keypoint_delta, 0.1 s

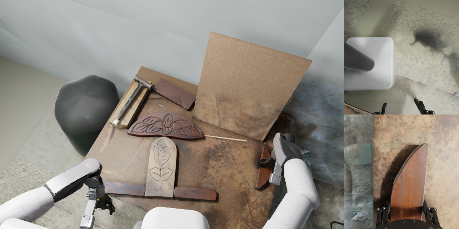R 516 1273 390, -4 99 -10, -94 0 34, 63. L -275 1180 163, -2 93 -37, -100 0 6, 70. Camera 1292, 2 88 48, 100 -2 0

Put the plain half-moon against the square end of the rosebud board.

R500498500486500506515500496 L500500500
